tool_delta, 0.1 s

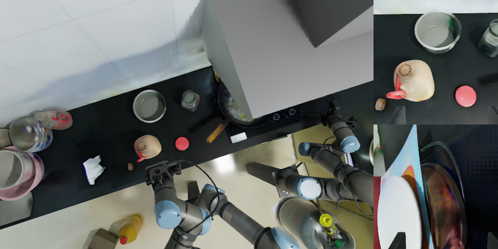R 810 1206 223, 8 65 75, 2 76 -65, 88. L -109 906 -83, -17 88 45, 95 2 32, 87. Camera 1330, 0 100 9, 100 0 0

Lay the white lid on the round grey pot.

R497492508507499501500
